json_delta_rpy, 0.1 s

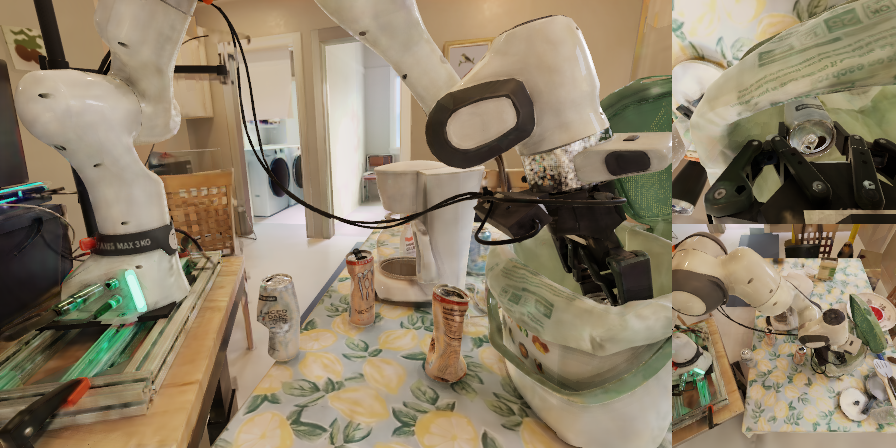R 651 -299 161, 30 -15 -94, 25 97 -7, 57. Camera 285 -620 384, 11 96 -25, 99 -13 -5

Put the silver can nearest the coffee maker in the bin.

{"arm": {"position": {"x": -0.1, "y": -0.3, "z": 0.5}, "rotation": {"roll": -0.2, "pitch": -0.3, "yaw": 0.0}, "grip": 0.64}}
